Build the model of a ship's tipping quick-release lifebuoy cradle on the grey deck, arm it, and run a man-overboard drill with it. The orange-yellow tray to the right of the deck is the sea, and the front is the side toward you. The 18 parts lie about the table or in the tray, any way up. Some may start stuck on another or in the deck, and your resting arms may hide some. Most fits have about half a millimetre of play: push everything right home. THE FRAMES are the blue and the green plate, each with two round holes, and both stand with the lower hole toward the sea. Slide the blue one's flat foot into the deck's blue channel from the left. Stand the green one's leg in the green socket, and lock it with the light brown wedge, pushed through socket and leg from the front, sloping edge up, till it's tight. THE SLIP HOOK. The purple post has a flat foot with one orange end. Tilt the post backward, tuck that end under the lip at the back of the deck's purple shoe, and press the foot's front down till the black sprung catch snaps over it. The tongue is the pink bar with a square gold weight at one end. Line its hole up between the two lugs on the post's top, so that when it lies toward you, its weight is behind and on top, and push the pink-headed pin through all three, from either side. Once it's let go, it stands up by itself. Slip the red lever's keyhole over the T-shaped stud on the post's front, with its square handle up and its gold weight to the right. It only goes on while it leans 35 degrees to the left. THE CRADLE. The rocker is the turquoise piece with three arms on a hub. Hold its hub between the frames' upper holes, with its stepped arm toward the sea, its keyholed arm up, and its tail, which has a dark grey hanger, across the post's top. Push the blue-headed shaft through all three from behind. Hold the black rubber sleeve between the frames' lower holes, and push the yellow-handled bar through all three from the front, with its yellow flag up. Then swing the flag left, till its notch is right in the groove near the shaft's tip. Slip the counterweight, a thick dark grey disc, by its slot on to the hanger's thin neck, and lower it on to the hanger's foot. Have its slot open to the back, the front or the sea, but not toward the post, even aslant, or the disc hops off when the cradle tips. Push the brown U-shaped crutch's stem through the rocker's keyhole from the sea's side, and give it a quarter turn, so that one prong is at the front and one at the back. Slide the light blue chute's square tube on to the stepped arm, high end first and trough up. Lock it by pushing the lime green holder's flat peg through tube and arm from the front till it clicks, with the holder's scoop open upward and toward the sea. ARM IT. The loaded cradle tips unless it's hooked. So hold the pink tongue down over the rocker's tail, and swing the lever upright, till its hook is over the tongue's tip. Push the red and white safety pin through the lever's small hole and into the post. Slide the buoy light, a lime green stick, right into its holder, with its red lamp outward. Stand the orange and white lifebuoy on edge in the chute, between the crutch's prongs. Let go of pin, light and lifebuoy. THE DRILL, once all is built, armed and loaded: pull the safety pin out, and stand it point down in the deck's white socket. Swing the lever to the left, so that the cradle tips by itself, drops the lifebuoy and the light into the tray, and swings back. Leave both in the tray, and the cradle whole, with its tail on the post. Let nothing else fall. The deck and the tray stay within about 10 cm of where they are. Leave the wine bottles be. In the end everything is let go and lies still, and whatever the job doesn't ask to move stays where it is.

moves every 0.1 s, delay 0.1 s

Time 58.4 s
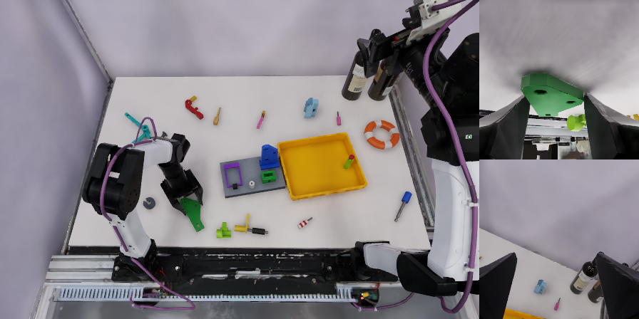C560 R568597384467491594592474530084 L457742343518596479584496554052

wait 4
L501488502
L502475503501500499490
L503452506
L503431509
L502410509
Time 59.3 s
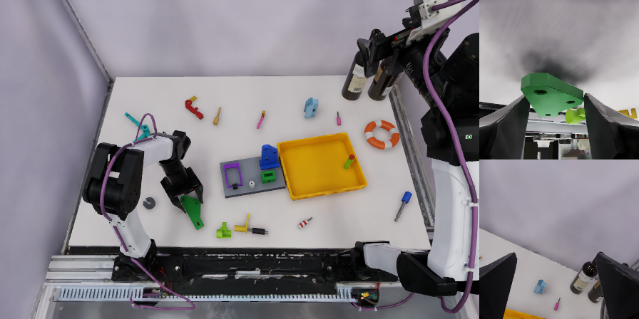C560 R568597384467491594592474530084 L458735346518596479585496553052

L501399504
L498407492499501503490
L495417483498502506490
L496445487504507514490
L497466499511511521490
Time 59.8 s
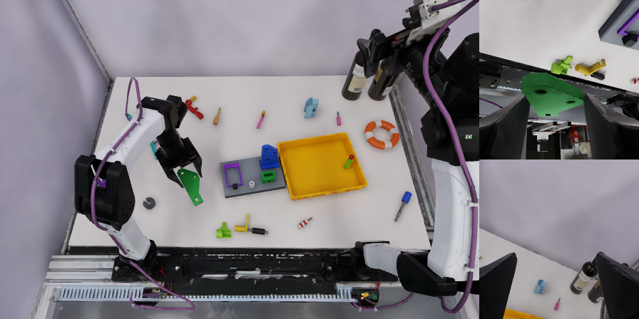C560 R568597384467491594592474530084 L461705351516598485587493549052

L506488520523515528490
L514500539532517531490
L528507555542516530490
L539507568549514527490
L554496570556511521490
